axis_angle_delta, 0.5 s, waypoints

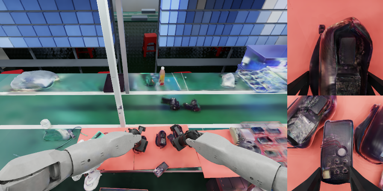R 637 -142 49, 38 23 -90, 55 -84 1, 40. L 625 98 36, 29 -10 -95, -36 -93 -1, 72. Base. Camera 156 58 868, 76 1 -66, 1 -100 0

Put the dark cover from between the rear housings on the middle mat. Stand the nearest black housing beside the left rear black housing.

right position: -9.6 -1.9 -2.3; rotation: -0.02 0.54 -0.84 5.5; gripper: 0.0
left position: 4.8 -4.8 -0.4; rotation: -0.06 0.01 1.00 14.2; gripper: 3.2
base: 0.0 0.0 -0.1
